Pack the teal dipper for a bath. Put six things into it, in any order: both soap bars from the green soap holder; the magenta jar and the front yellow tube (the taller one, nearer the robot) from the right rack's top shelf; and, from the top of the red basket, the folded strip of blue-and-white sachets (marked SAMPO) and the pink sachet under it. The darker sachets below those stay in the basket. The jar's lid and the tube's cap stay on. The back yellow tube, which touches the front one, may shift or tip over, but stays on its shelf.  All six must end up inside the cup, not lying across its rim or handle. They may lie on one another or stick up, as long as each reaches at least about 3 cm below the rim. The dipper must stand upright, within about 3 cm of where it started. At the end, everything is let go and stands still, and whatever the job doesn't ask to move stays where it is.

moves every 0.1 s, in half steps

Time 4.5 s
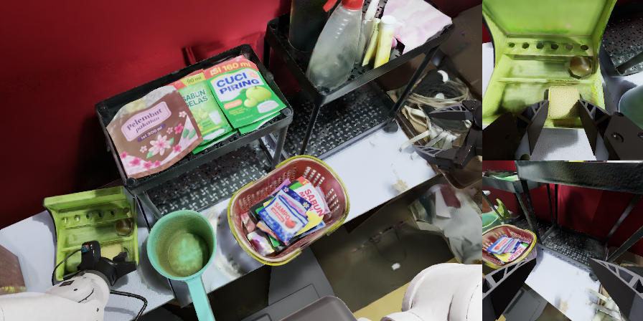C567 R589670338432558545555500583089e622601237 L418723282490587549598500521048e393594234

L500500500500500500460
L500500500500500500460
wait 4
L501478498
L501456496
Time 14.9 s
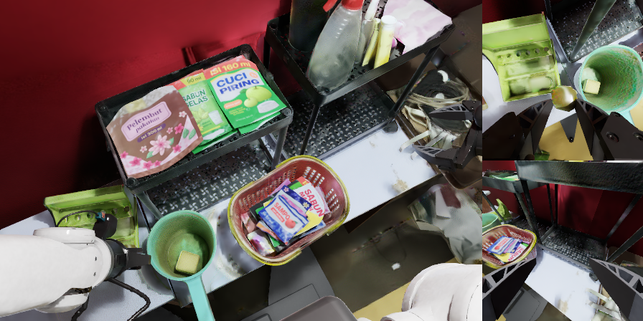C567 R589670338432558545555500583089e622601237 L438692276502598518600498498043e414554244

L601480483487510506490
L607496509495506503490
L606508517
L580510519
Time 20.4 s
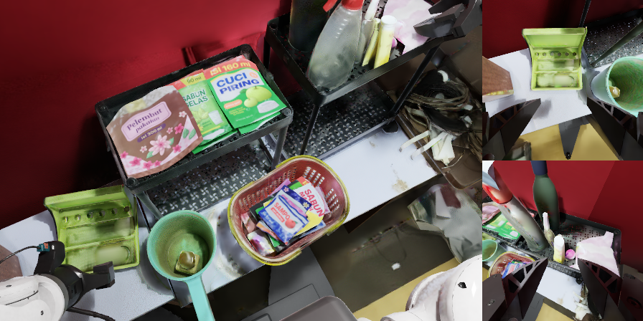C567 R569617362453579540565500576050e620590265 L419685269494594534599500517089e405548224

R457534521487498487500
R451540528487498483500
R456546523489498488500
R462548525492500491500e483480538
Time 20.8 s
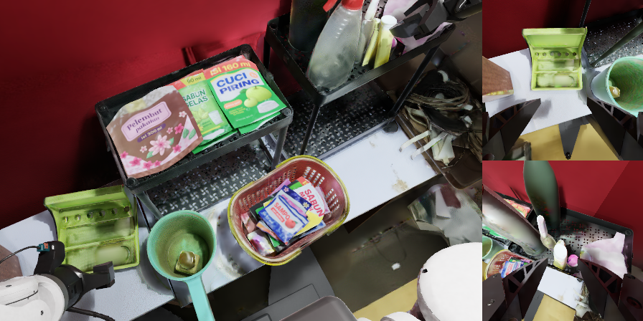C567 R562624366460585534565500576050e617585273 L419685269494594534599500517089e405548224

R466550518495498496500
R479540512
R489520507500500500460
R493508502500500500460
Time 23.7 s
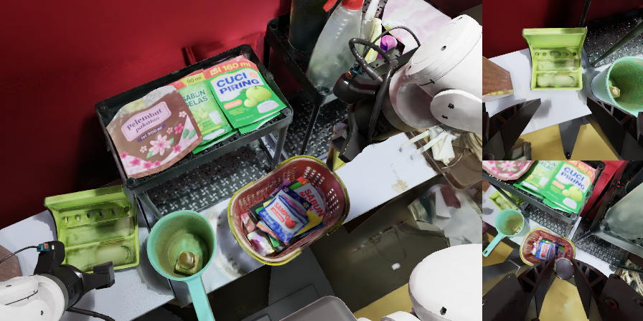C567 R532642317470593520555500583027e614565263 L419685269494594534599500517089e405548224

R389566441496492499490e461502616
R395568443497492497490
R393568442497492497490
R388568443499494497490e345420621
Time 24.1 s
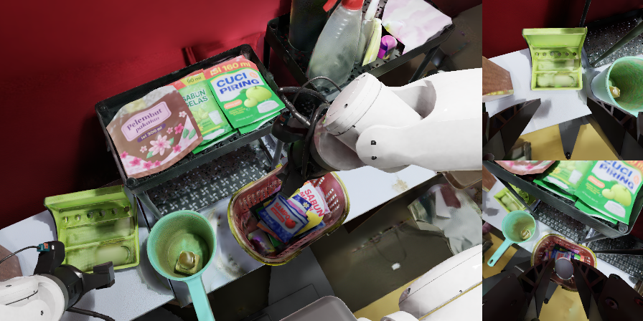C567 R511655308471594518554501584027e599561286 L419685269494594534599500517089e405548224

R386574438497492495490e307422614
R394568439499490496490
R392556451502492501490
R384548450504494506490
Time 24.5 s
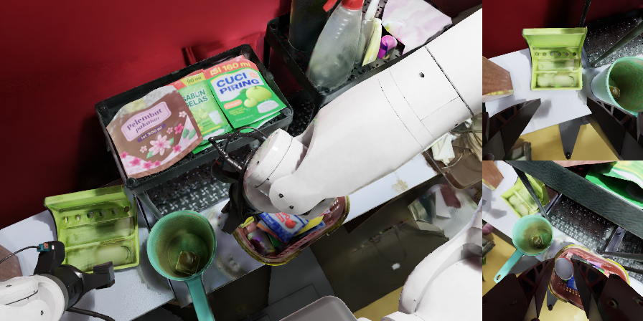C567 R488668297470594518552500585027e564554304 L419685269494594534599500517089e405548224

R377542452507496511490e330516527
R381534451508494513490e348518507
R390528458508494513490
R416520467505498510490
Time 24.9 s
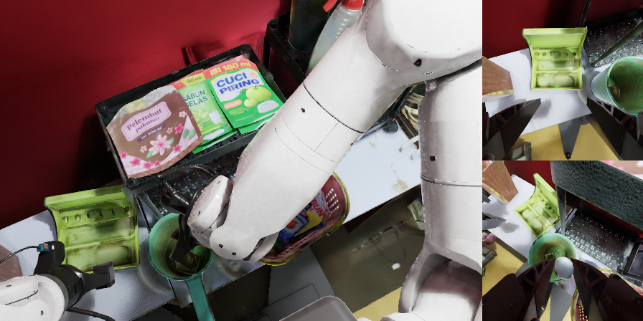C567 R466674289461590522550500586027e537559307 L419685269494594534599500517089e405548224

R440512478504498508490
R470504490
R489500496e485496493
R496498501e492494493
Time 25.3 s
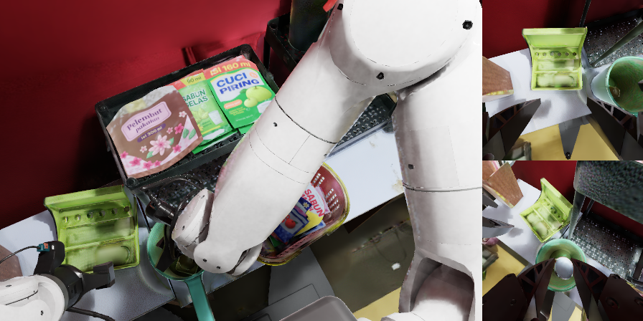C567 R461676287459589523550501587027e530561307 L419685269494594534599500517089e405548224

R497498501
R497498501
R497496501
hold
hold
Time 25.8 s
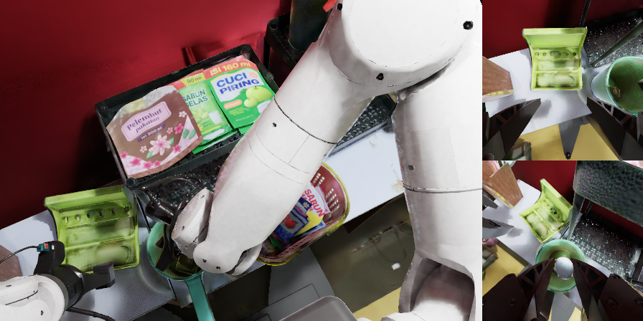C567 R461675287459588523550500587027e529561306 L419685269494594534599500517089e405548224

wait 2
R492522506
R486546510
R482576517
R476592521
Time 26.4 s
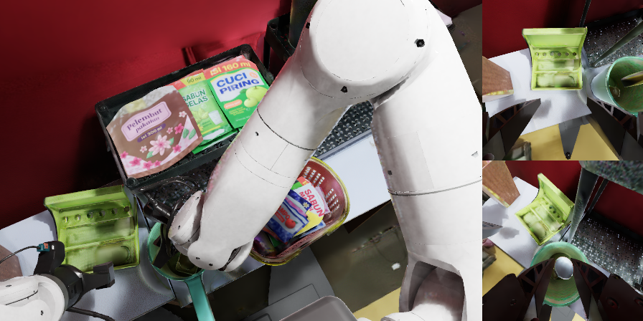C567 R457686290458588523549501587027e523568307 L419685269494594534599500517089e405548224

R481600519e434558490
R487598514e432554481
R495590509
R501584504
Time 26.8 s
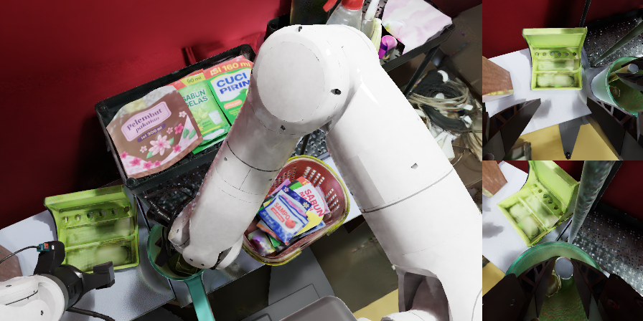C567 R454704292459588523550501587027e513579305 L419685269494594534599500517089e405548224

R503564499
R503546499e462522476
R500524500500500500519e469502479
R501508503503498499519
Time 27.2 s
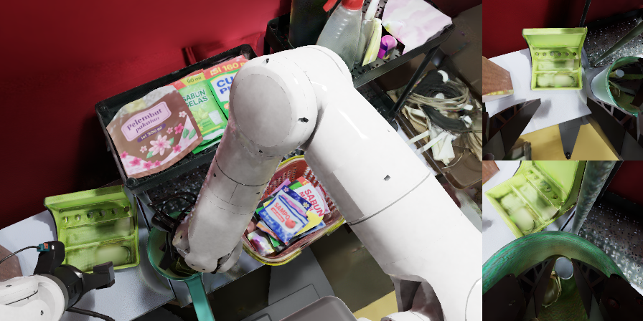C567 R454712292459588523550501587036e508584302 L419685269494594534599500517090e405548224

R501500503503500499516
hold
hold
hold
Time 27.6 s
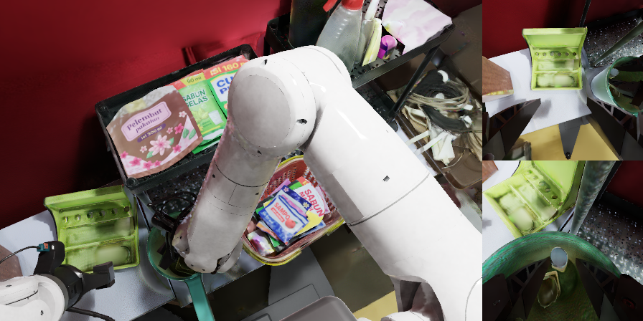C567 R454712292459588524550500587045e508583302 L419685269494594534599500517090e405548224

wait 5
R505480497
R513458494
R520420490498500499500
R529396484497500497500
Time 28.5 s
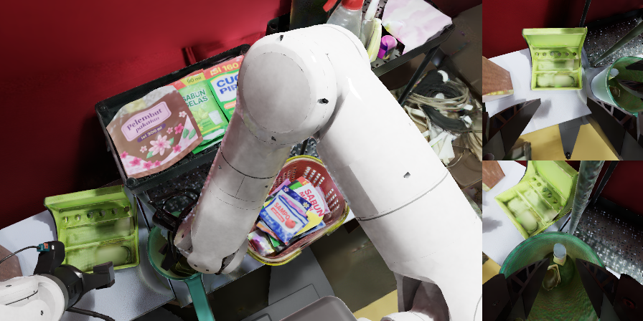C567 R458701290461589523550500587045e512573302 L419685269494594534599500517090e405548224

R531380483496500494500e550382483
R536376482493500489500e567382478
R549388498493500489500
R562406510494500492500
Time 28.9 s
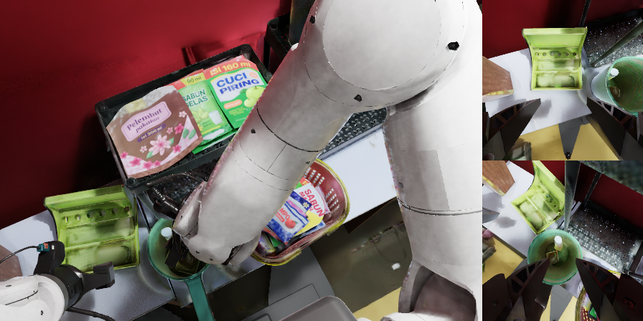C567 R468678288468593519549499587045e526552299 L419685269494594534599500517090e405548224

R590436526494500492500
R607454540494502492500
R619464549494502492500
R619464549496498494500
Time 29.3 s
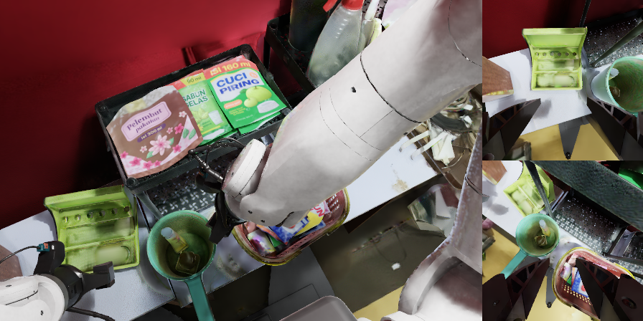C567 R489668296474595515548500588045e549541295 L419685269494594534599500517090e405548224

R619462549497494495500
R616456550497490497500
R612450551500486500500e624476420
R609446552502482501500e614484406
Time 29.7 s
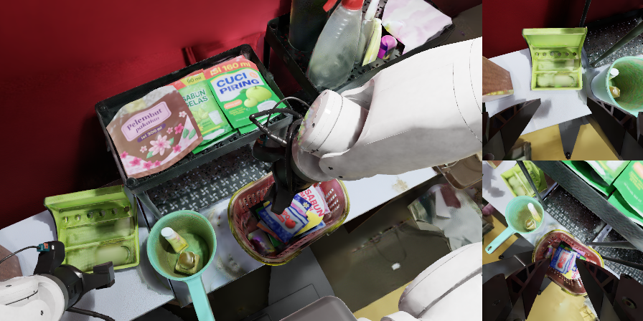C567 R513659306475596511536499593045e575536282 L419685269494594534599500517090e405548224

R610442550504476501500
R606438555504474506500
R608438556504476506500
R610438556505476504500
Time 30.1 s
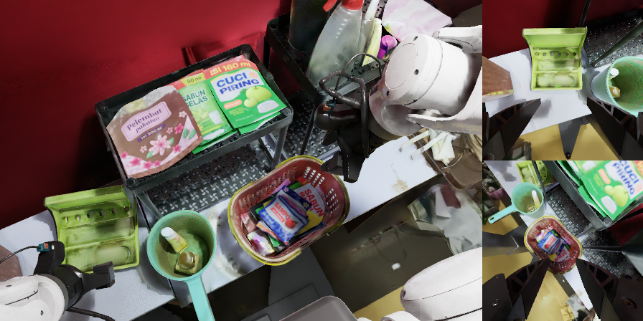C567 R534647315470595506515498599045e591536263 L419685269494594534599500517090e405548224

R612438557505474504500
R614438558506474502500
R614440558506474502500
R612440557506472502500
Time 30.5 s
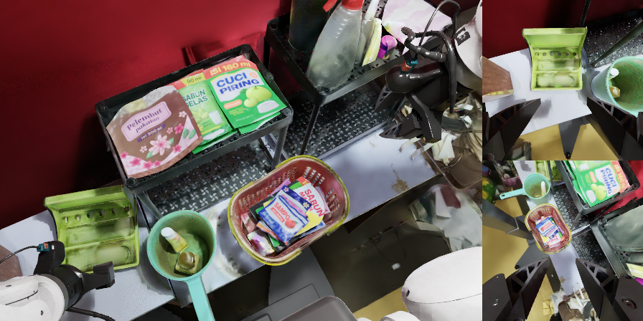C567 R556634325467594502492495600045e595537257 L419685269494594534599500517090e405548224

R597448563506472502500
R582456570506472502500e533536534
R560472586509468499500e527544562
R541482603511464499500
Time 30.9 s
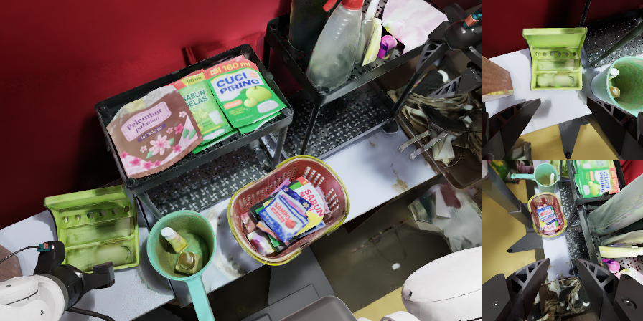C567 R572626340467594499468490594045e599544265 L419685269494594534599500517090e405548224

R513500616511460498500
R496512630514460496500
R480524622512468496500
R476530614510476497500e428530606
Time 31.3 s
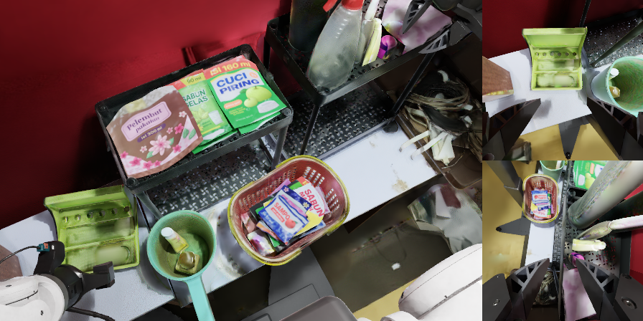C567 R570629364469595498444483581045e594553286 L419685269494594534599500517090e405548224

R477528581503488497500e433520579
R486524554
R494512525
R500504506
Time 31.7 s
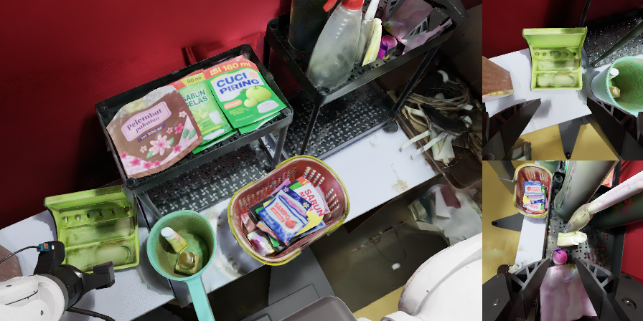C567 R567632374471596498441484579045e586556296 L419685269494594534599500517090e405548224

hold
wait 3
R500518500
R499534502
R501540498
